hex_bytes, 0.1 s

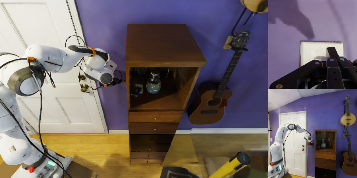R -224 732 932, -20 45 87, -97 1 -23, 0. Camera 401, 0 72 69, 100 0 0

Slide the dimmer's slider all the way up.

7F47FD813800800800FFF
